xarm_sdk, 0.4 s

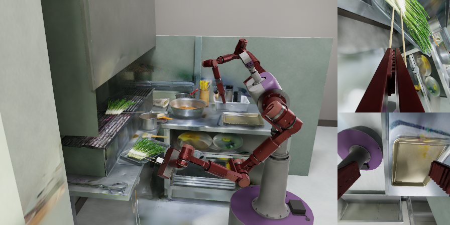R 338 -413 207, -30 -1 -95, 2 -100 1, 92. L 733 297 33, 47 -75 -45, -33 -63 71, 0. Base. Camera 524 1796 897, 10 -93 -34, -99 -11 0
right.set_servo_cartesian([338.4, -412.9, 206.6, 179.7, 17.4, 1.2])
right.set_gripper_position(850)
left.set_servo_cartesian([732.6, 297.3, 32.6, 122.7, -33.0, 12.8])
left.set_gripper_position(0)
base.move(0.0, 0.0, 0.0)

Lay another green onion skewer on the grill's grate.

right.set_servo_cartesian([338.5, -412.8, 206.8, 179.7, 17.3, 1.2])
left.set_servo_cartesian([730.9, 296.7, 39.6, 122.8, -33.0, 12.9])
